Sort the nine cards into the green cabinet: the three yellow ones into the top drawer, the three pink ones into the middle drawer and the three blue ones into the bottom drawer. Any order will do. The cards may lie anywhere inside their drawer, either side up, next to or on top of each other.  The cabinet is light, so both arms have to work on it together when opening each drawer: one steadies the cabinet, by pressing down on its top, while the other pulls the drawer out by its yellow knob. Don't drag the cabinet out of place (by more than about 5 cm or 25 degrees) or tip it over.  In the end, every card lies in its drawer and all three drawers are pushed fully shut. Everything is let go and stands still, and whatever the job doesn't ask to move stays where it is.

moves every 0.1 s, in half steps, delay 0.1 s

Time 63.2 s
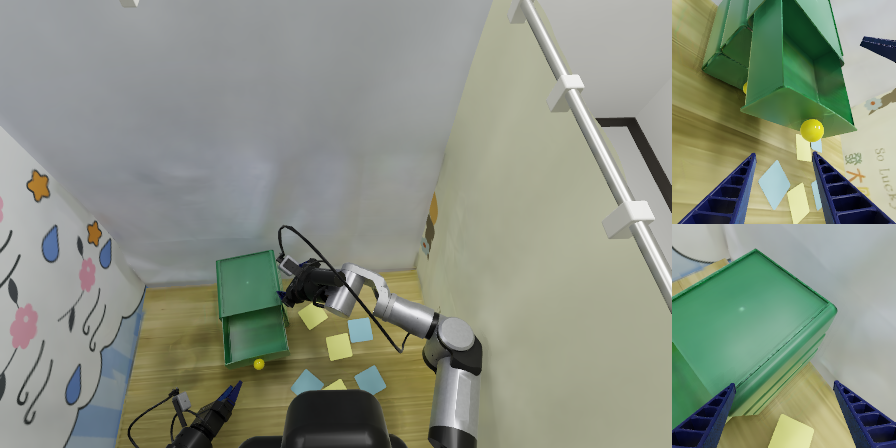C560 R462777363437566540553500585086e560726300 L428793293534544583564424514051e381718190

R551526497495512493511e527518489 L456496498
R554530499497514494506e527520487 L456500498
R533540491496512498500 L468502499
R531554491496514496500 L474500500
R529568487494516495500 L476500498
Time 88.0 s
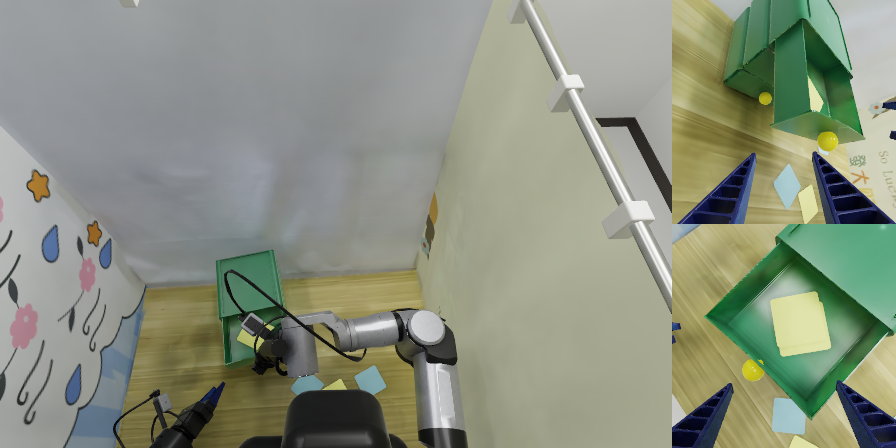C560 R452777315457587524558506581093e543718303 L417792293534544583564424514051e375708199

R537510473500510498500
R534518477500508498500
R549532475500516498500
R556540465498516496500
R533524475498508498500
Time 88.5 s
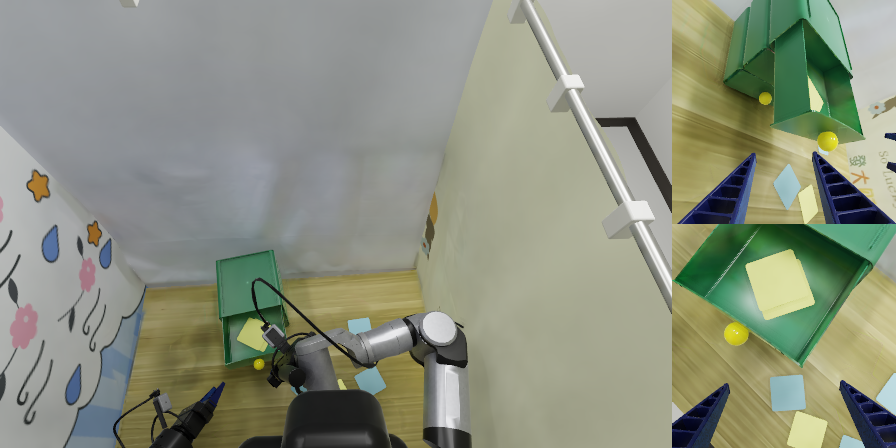C560 R465782308463588531569504572096e550721303 L417792293534544583564424514051e375708199

R528530481500508498500
R540544480500512498500
R549556471496512496500e523546486
R528532481498508498500e513532489
R524536482498506498500
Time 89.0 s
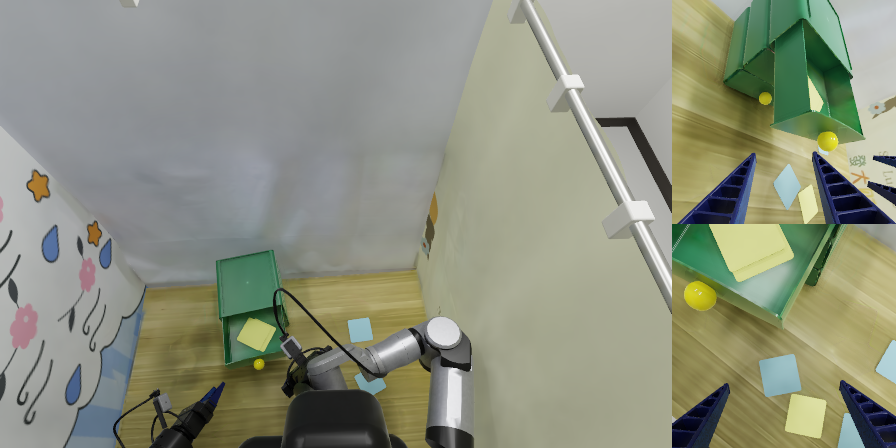C560 R474791303468588534576503565096e555728301 L417792293534544583564424514051e375708199

R532550483500508498500
R542562476496510496500
R526538482496506498500
R522538484498506498500
R528552485500508500500
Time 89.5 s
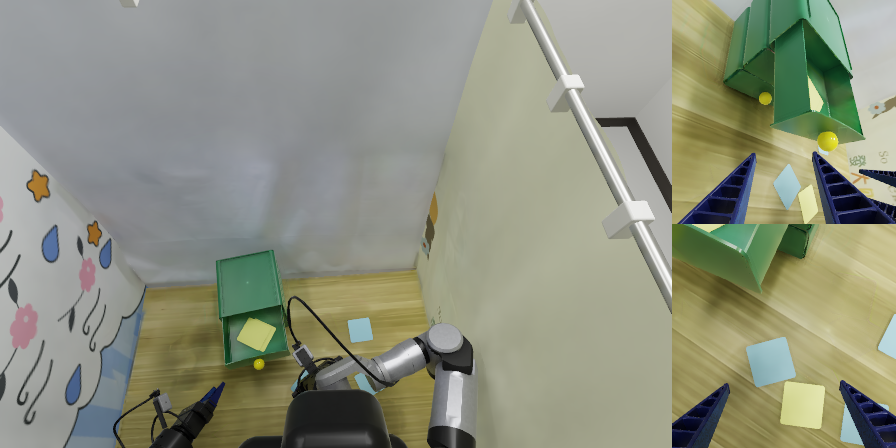C560 R481802300472589536581502559096e559734298 L417792293534544583564424514051e375708199

R536566477498508498500
R522540482496506498500
R522540484496506498500
R527552487500508500500
R536564479498508498500e525544466
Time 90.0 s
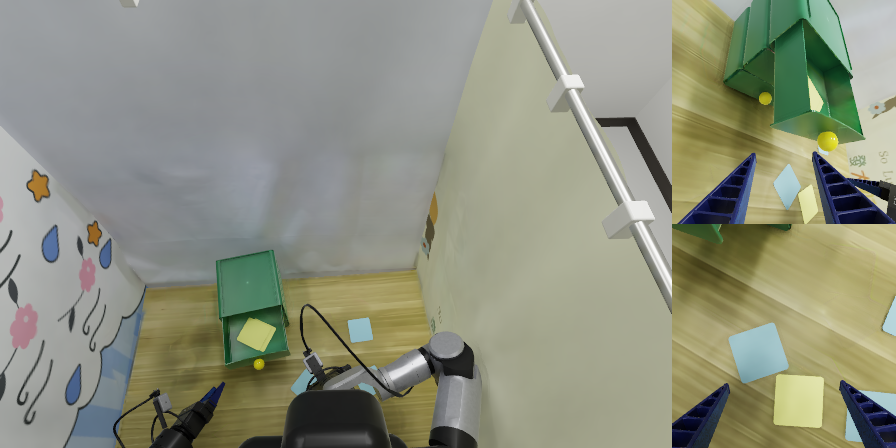C560 R487814297475589537584501554096e563741294 L417792293534544583564424514051e375708199

R522540484496506498500e514532475
R517536488496506498500
R517538492
R519540486498504498500
R517530490
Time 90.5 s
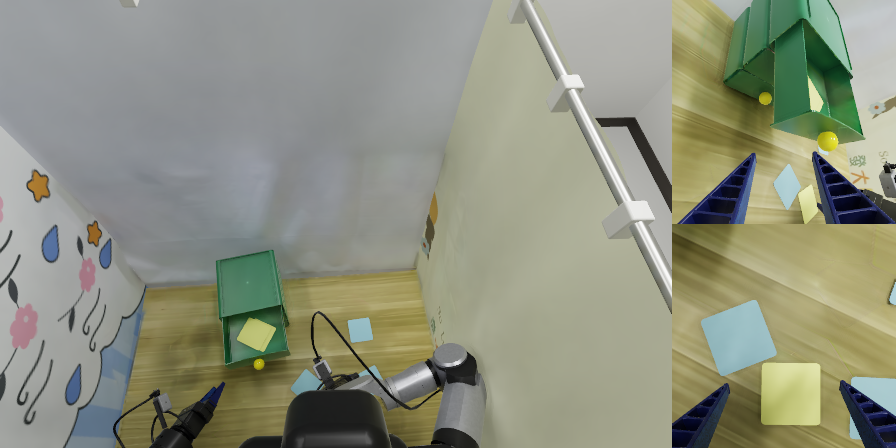C560 R493825295478590538586500550096e567747288 L417792293534544583564424514051e375708199

R509520493498504500500
R507518495
R502518496
R502518496
R500514496
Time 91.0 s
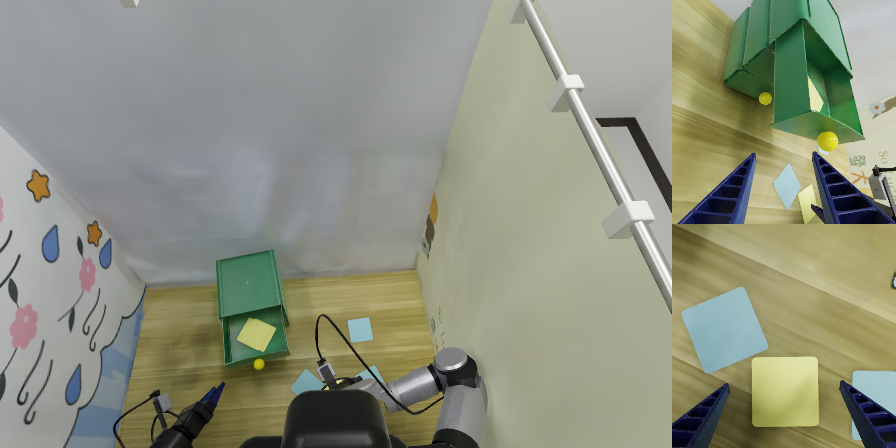C560 R495831294480590537587500548096e568750286 L417792293534544583564424514051e375708199

R500512496
R499512494e501514488
R499512494e501516486
R498508496
R496502500
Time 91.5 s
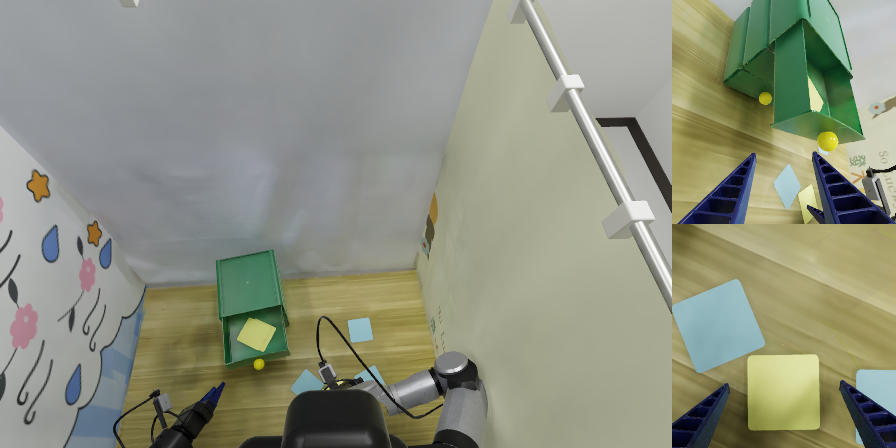C560 R496834293480591537587500548096e569752284 L417792293534544583564424514051e375708199

R496500500
hold
R496500498
R496500498
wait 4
R500512500
R500520502500502500500
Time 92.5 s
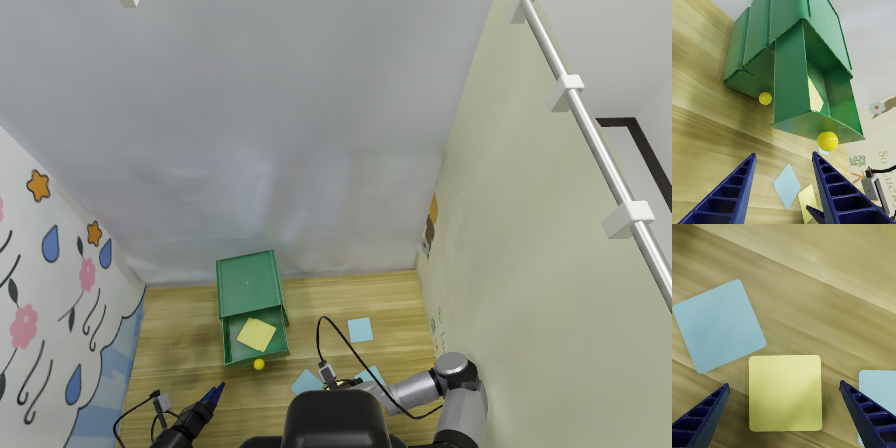C560 R496834293479590537588500548096e569752284 L417792293534544583564424514051e375708199

R502522498
R500518498
R502512498
R502510498
R502512498
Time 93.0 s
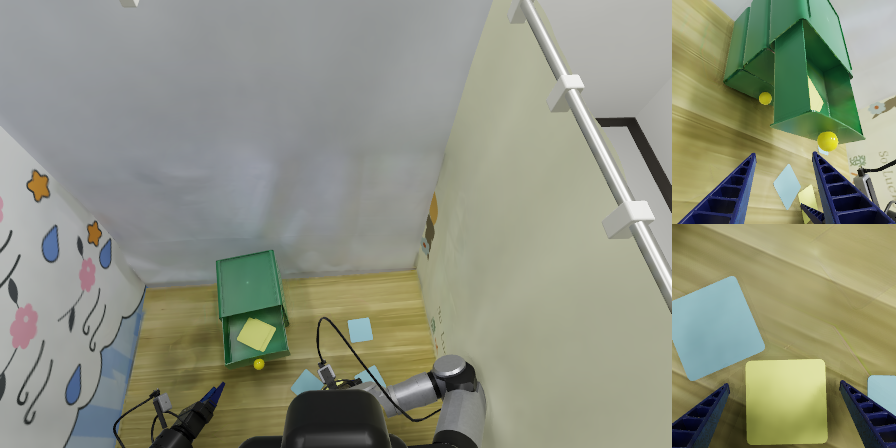C560 R495838294480590538588500548096e568754283 L417792293534544583564424514051e375708199

R502512496
R502512498
R502512498
R502508498500500500466
R502504496500500500466
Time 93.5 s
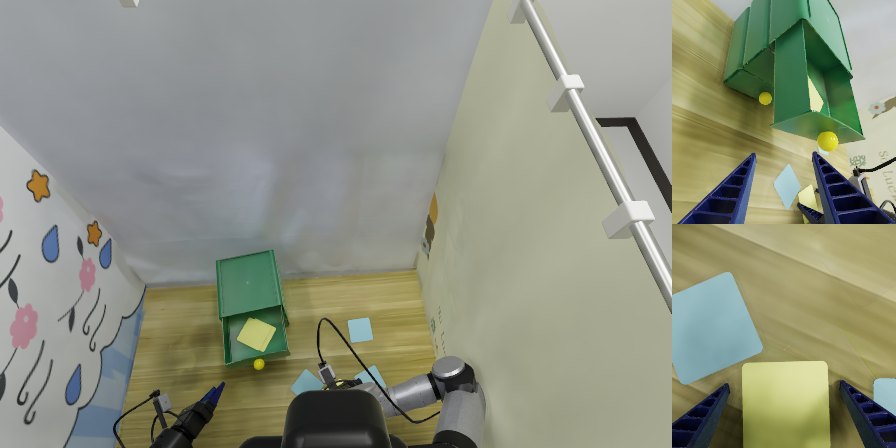C560 R495840294480590538588500547090e568755282 L417792293534544583564424514051e375708199

R502502496500500498479
R502502496498500498490
R502502496498500500490
R504502498500500500490
R504502498
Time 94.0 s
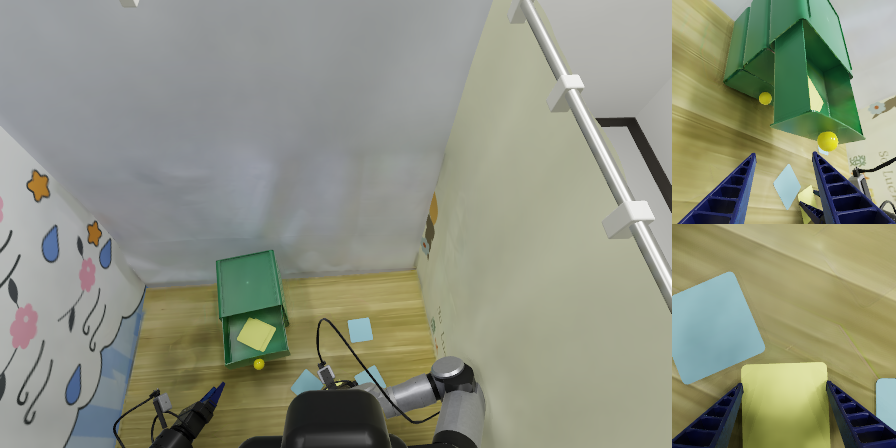C560 R495840294479590538588500548073e568755282 L417792293534544583564424514051e375708199

R504502498
R504502498
R504502498
R504480498500500498506
R504458498
R487428507
R479414512502498502500
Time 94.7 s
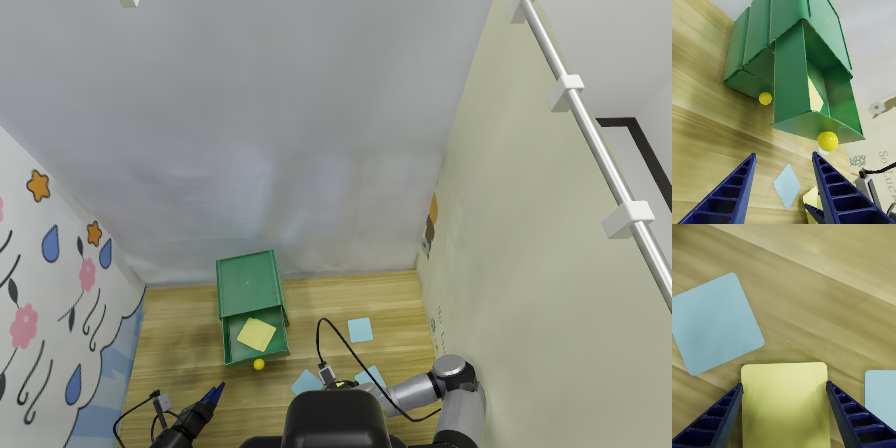C560 R496835293481591537588499548073e568753284 L417792293534544583564424514051e375708199

R466400517502494504500
R462392518502494504500e479474528
R456390522504494504500e471472529
R454392520502492504500
R451392525504492504500
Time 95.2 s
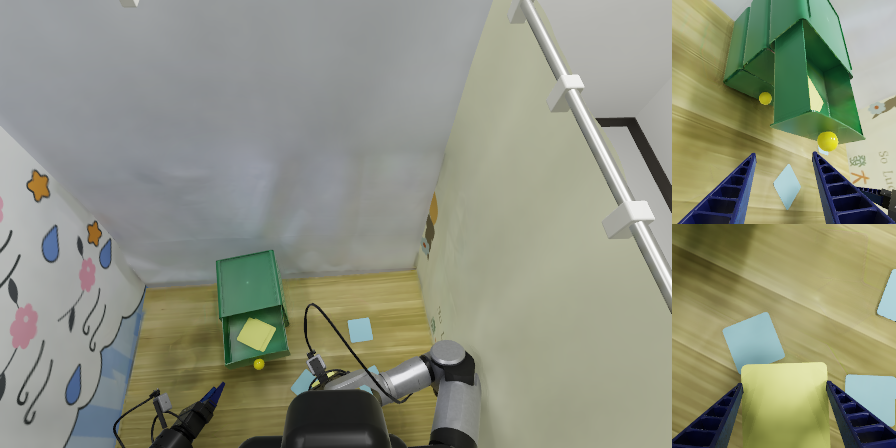C560 R488810296478591536586500551073e562745291 L417792293534544583564424514051e375708199

R449392527505492507500
R443400531507492507500
R438406536507492507500e454420538
R434420542507492507500e459418532
R431428554511492509500
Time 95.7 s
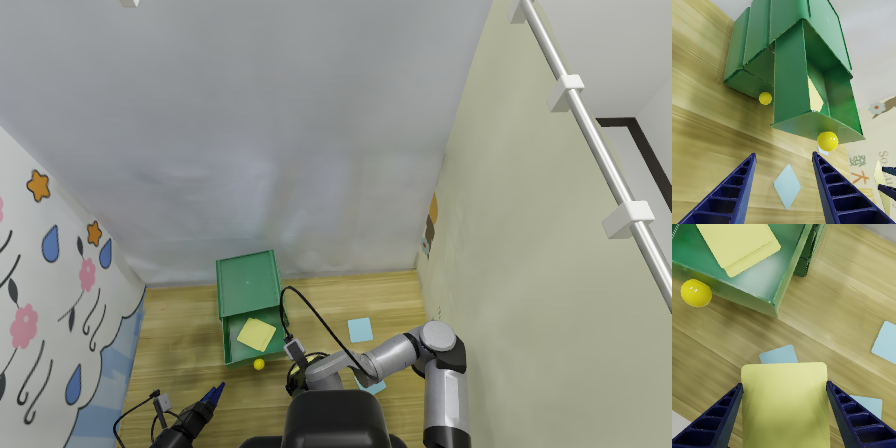C560 R474786303472589537582502557073e551731300 L417792293534544583564424514051e375708199

R433452546511492509500
R440468542509496507500
R453478532508496505500e477470506
R452482538507496507500e482476504
R450488543509494507500
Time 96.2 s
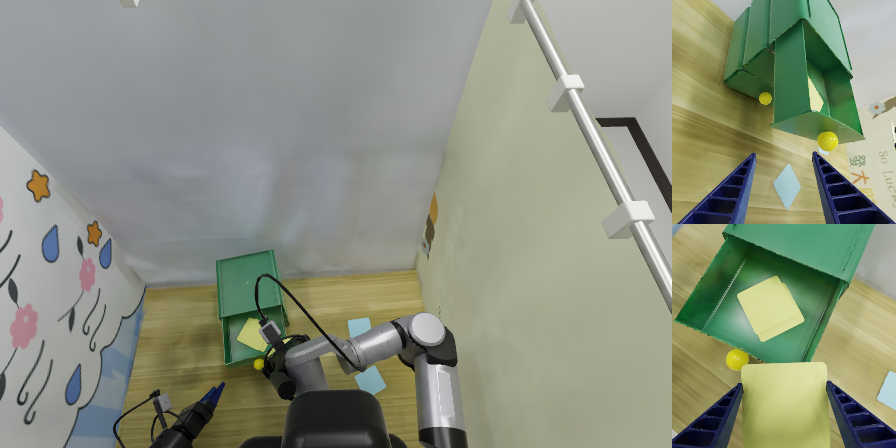C560 R459776313464583542578503562073e543723303 L417792293534544583564424514051e375708199

R459492532507496507500
R459496530507496507500
R448496539509496509500
R465498527506498505500
R467502527506496505500
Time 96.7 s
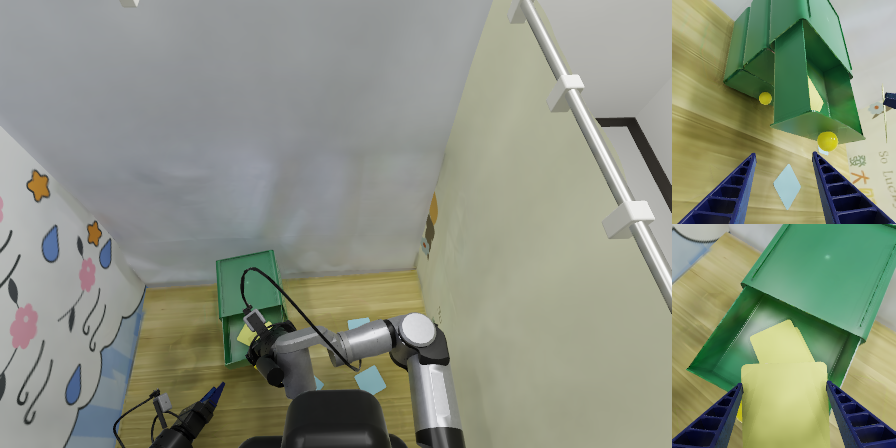C560 R447775323456578546576504565073e539723302 L417792293534544583564424514051e375708199

R452504536507494507500
R455516534507496507500
R461524526506498505500
R481538512
R494544503
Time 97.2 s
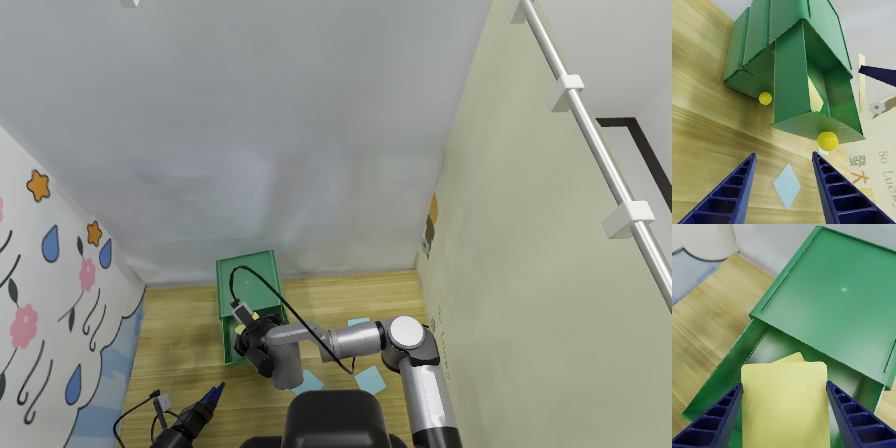C560 R437778330451573548573504568073e534725301 L417792293534544583564424514051e375708199

R500548498
R498544496
R498528496
R498522496
R498524498e502500500
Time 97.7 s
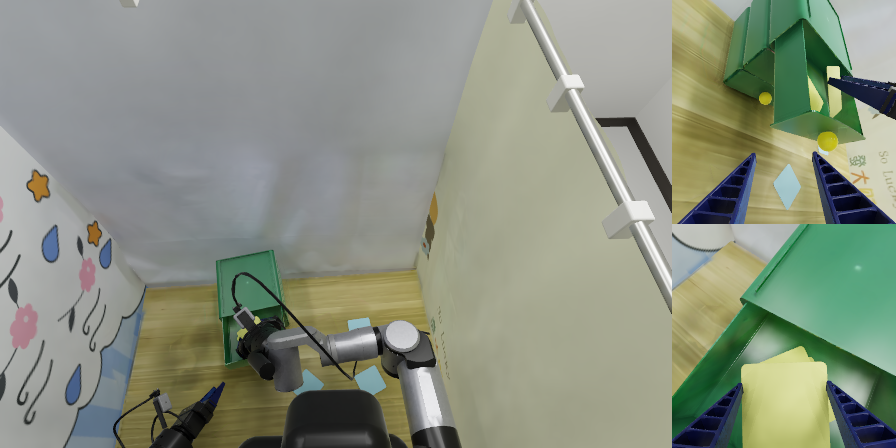C560 R436788330451573548573504568073e533730300 L417792293534544583564424514051e375708199

R500524498e502498500
R500514502
R500512502
R498512498
R500512498
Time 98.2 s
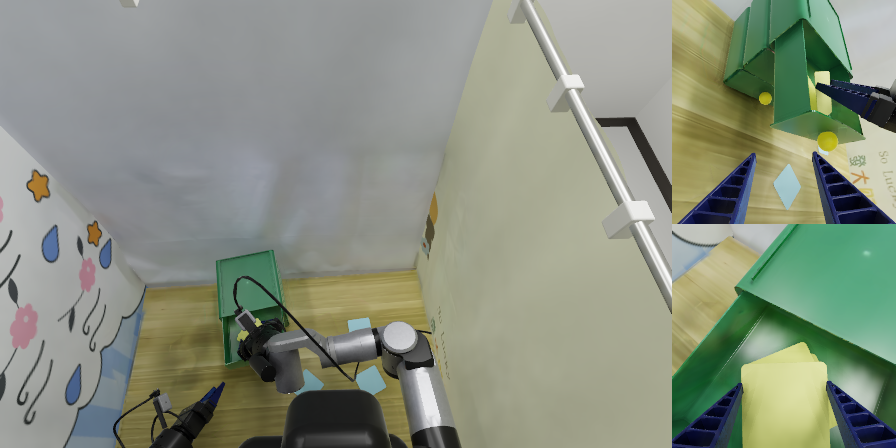C560 R436793330451573548573504568073e533731300 L417792293534544583564424514051e375708199

R498510498
R498512498
R498512498
R500508498e502490504
R500504498500500502514e502488504
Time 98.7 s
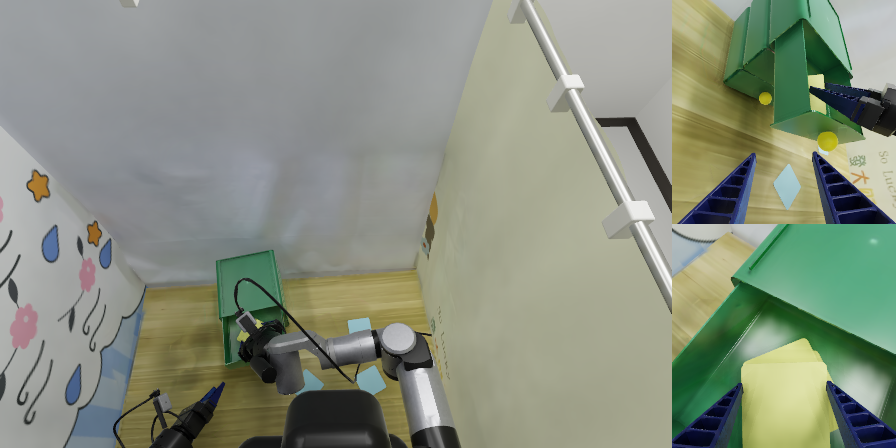C560 R436796329451573548573504568073e533732299 L417792293534544583564424514051e375708199

R500496504502498500512
R500496502502498500507
hold
hold
hold
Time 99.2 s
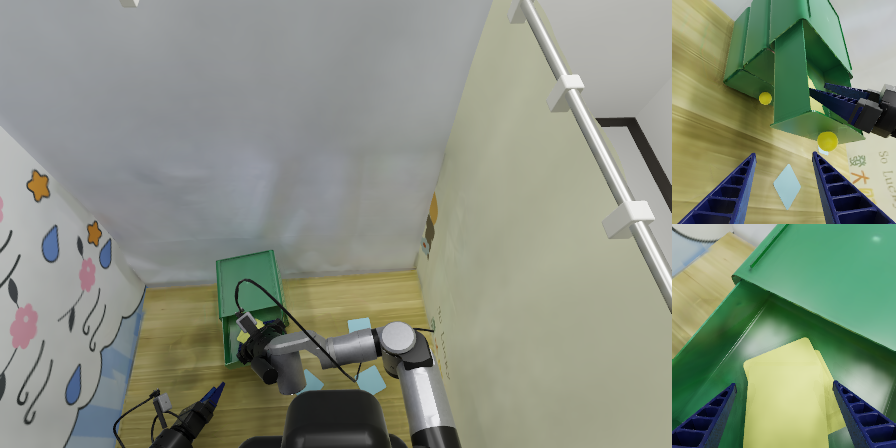C560 R436796329450572548573504568084e533730300 L417792293534544583564424514051e376709198

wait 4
R500476502 L522506506
R502452502 L545510514
R500432504 L558508526
R500428504 L561508532
R500442504 L548504527
R499452512 L530498541
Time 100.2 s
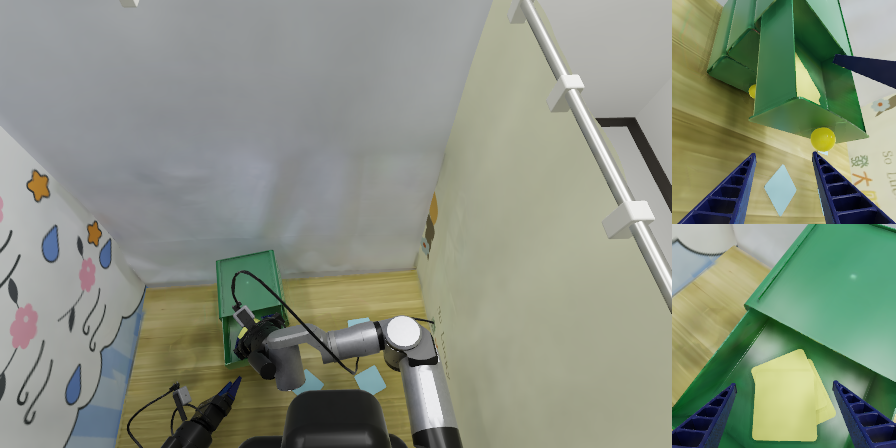C560 R436783330451572548573504568084e534724302 L428796297534545583564425515051e383725191

R500456516502498500500 L521500558
R500464544508494505500 L507494573
R502478564509490507500 L495494576
R506490559508494505500 L492496562
R504498559505492507500 L491496555
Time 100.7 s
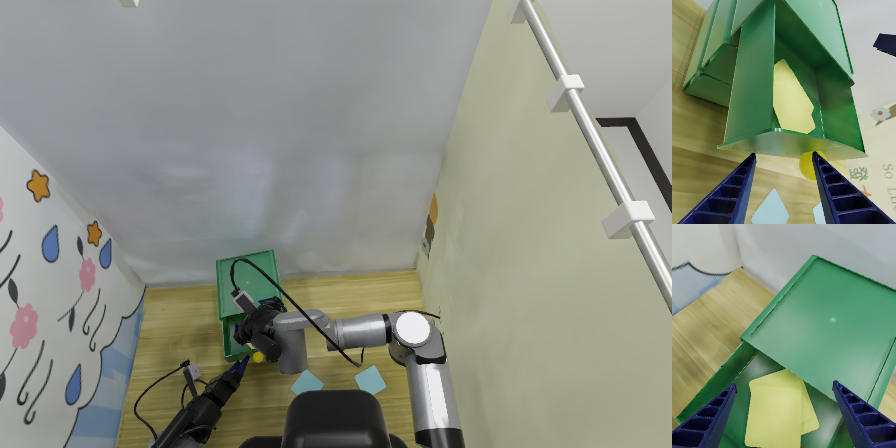C560 R436774339445568549568502573084e538720303 L432796312534545583564424514051e388743194

R500504566507488509500 L487500555
R509508577509492507500 L486498561
R506508545504496504500 L490498537
R508512545504496504500 L490498543
R502516558507490507500 L486500561
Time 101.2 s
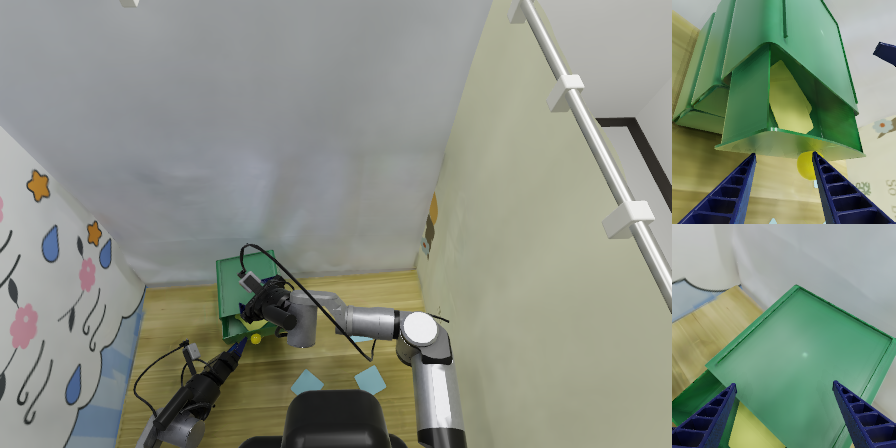C560 R436774354437561548561501579084e541722303 L429796325534544583564424514051e386751205

R509518549504496504500e502522496 L489496549
R507526527502500502500e499526494 L492498539
R497534512 L492504543
R501528508 L492500541
R502512502 L493500531
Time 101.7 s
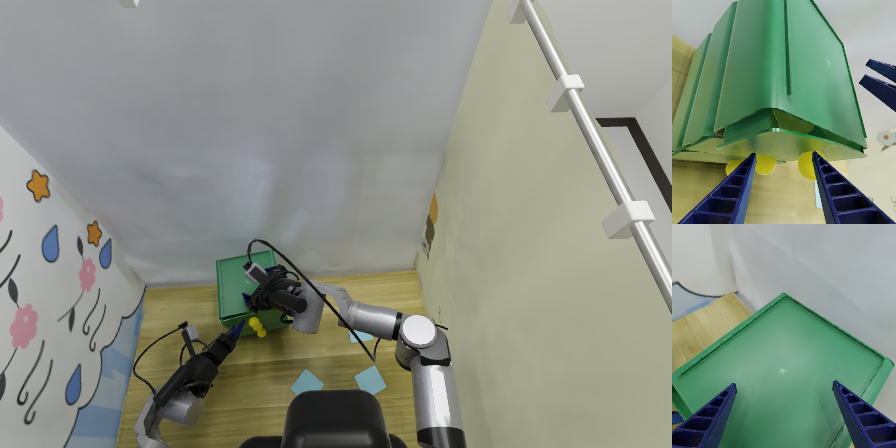C560 R437779362433557548558499582084e541726302 L426795337534544583564424514051e384754215

R498504498 L500500496
R498504498 L507500465
R498504498 L513508453
L512514457
L515538469
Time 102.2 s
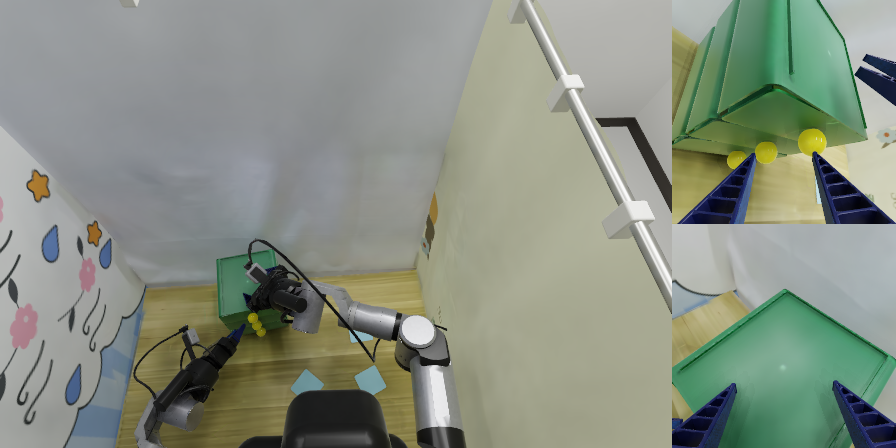C560 R437779362433557548558500582084e541726302 L427797332534544583564424514051e385754212

L516560479
L511554487
L509554495
L510560501
L510566501
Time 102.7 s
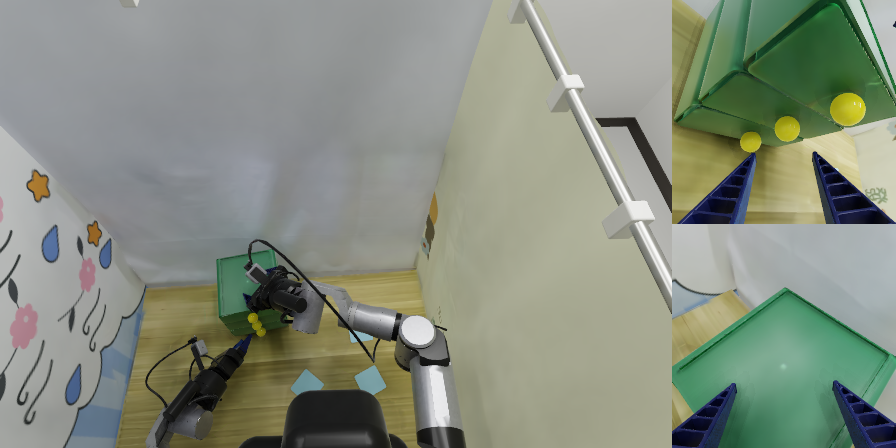C560 R437780362433557547558500582084e541726302 L430810329534544583564425514051e388756211

L508544501
L506534501
L506532503
L506532503
L504524502
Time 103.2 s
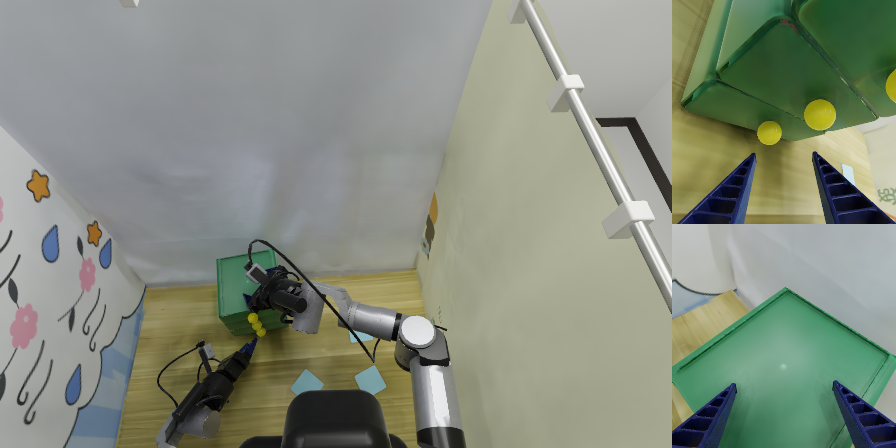C560 R437780362433557547558500582084e541726302 L432821329534544583564424514051e388759215

L504520502
L502516502
L502512500
L502512500
L502512502
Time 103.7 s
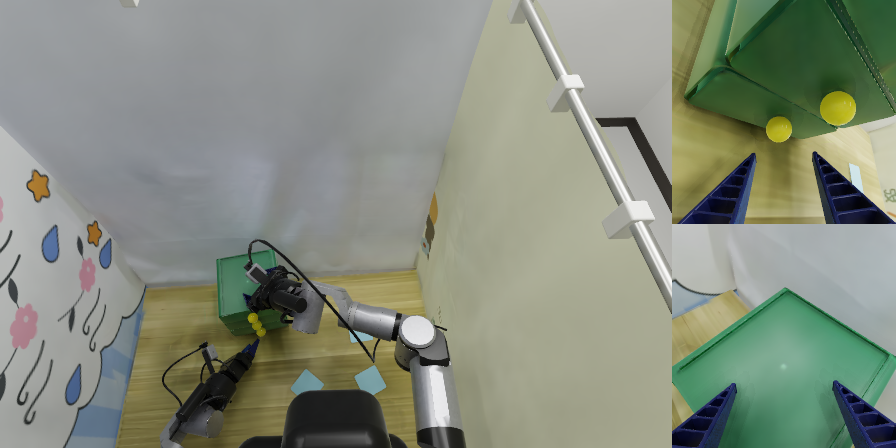C560 R437780362433557547558500582084e541726302 L433825329534544583564424514051e388759218

L502512502
L502508502e506506501
L500504500
hold
hold
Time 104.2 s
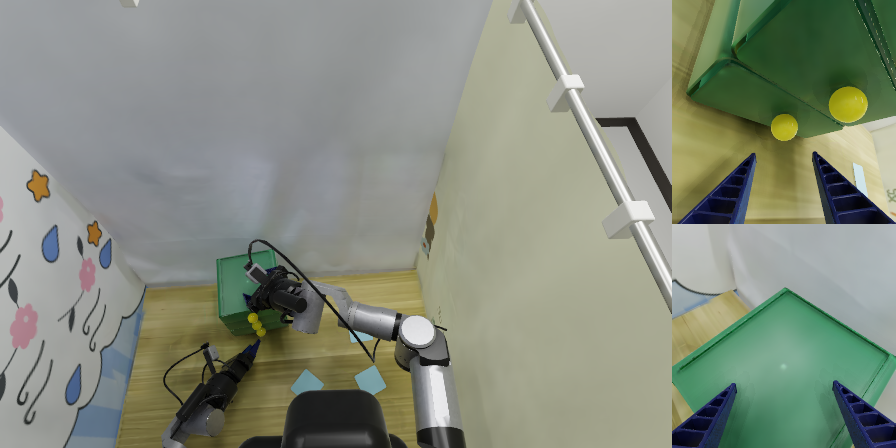C560 R437780362433557547558500582084e541727302 L433827329534544583564424514051e388760219

hold
R500512500 L506508517e504510516
R500522500 L511514529500502500500e501510536
R502520500 L510512525
R502516500 L506510521
R502514500 L508510517
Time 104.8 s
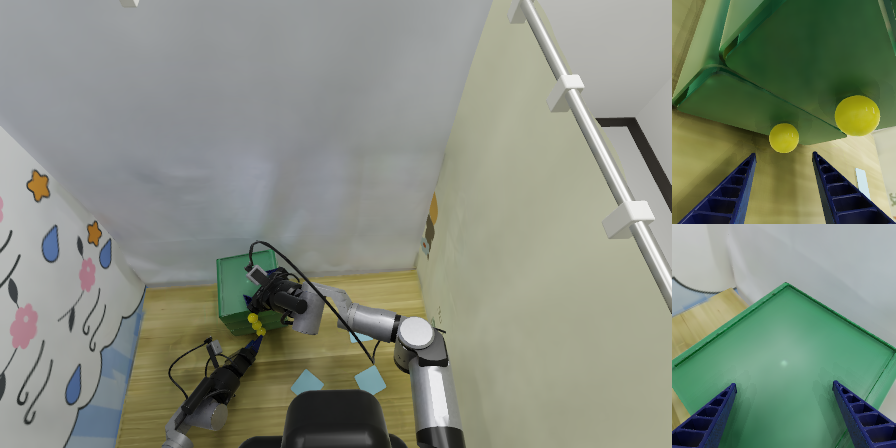C560 R436783362433557547558500582084e541728301 L435829334535544583564424514051e388761224

R502516500 L508508517
R502512500 L507510513
R502508500 L505506511
R502510500 L505504509
R502512500 L505504509
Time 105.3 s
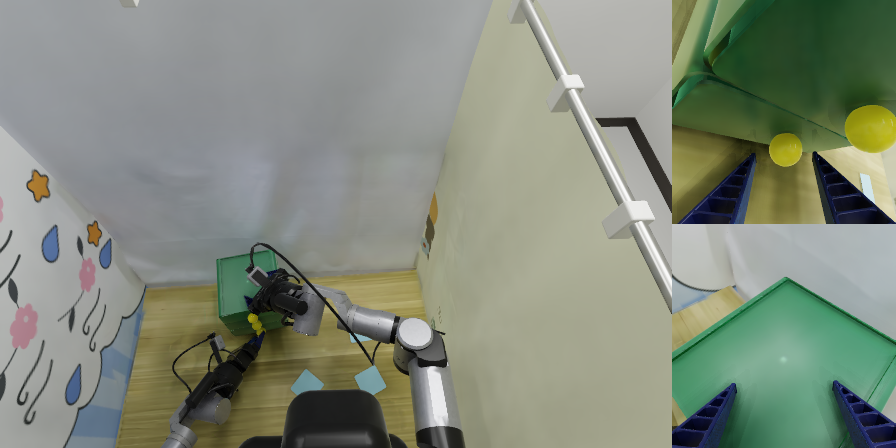C560 R436785362433557547558500582084e540729301 L436831337535544583564425513051e390763228

R502512500 L507506509
R502512500 L507506509
R502512500 L505502507
R504510498 L502500502498502500466
R506510499 L500500500498502500466e495496506
